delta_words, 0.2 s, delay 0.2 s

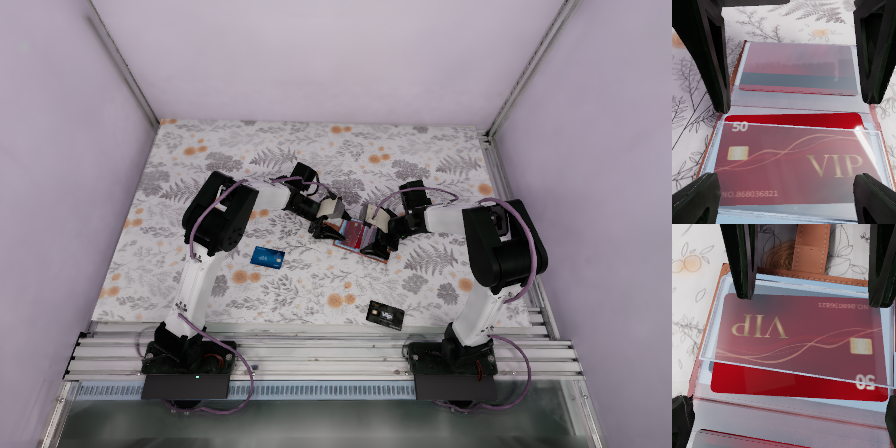R 123 830 432, -66 74 14, 20 0 98, 93. L 58 829 459, 87 43 -24, -27 0 -96, 66. Camera 850, 4 87 49, 100 -4 0

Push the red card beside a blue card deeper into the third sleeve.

R left 2 up 6 away 2 tipleft 1 open 1 L left 3 down 10 away 2 ccw 1 tipleft 2 close 1
